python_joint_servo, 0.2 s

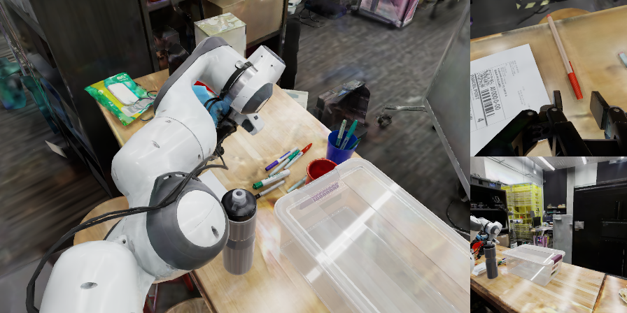R joints -118 -74 126 -41 78 77 48, 434 591 75, -56 18 -81, 31 95 0, 36. Camera 159 -11 772, 38 57 -73, 83 -55 0
arm.servo_j([-2.065, -1.290, 2.200, -0.710, 1.354, 1.336, 0.845])
arm.gripper.move(0.036)

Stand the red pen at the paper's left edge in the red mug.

arm.servo_j([-2.071, -1.296, 2.195, -0.669, 1.357, 1.331, 0.863])
